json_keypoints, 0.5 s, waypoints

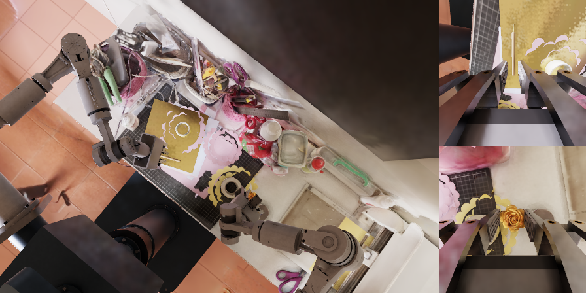R 342 -207 58, 34 -5 -94, -17 -99 -1, 40. L 261 111 76, 4 -10 -99, 91 40 -1, 18. Camera 341 -69 1247, 6 5 -100, 63 -77 0
{"right": {"points": [300.9, -201.6, 170.3, 347.1, -178.0, 58.1, 337.0, -236.6, 57.4]}, "left": {"points": [256.2, 123.5, 195.0, 278.1, 118.5, 75.7, 243.7, 103.3, 75.9]}}

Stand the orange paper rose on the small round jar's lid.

{"right": {"points": [260.5, -250.3, 179.3, 307.3, -232.9, 66.7, 293.1, -286.7, 66.2]}, "left": {"points": [256.2, 123.5, 195.0, 279.2, 119.1, 75.6, 242.4, 102.8, 75.9]}}
